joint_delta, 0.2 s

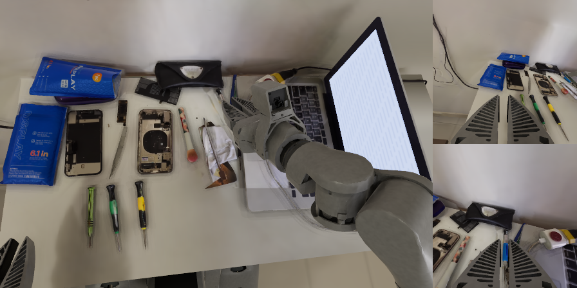R joints -68 -29 -18 -110 51 -64 -22, 651 -138 50, 71 22 -67, 29 -96 -1, 15. L joints 143 4 -10 -154 -21 34 0, 387 240 95, 88 -8 -46, 1 -98 17, 17. Camera 369 -2 609, 32 -16 -93, -10 -99 13

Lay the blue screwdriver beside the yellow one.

R503501497501499502499499 L500500500500500500500501
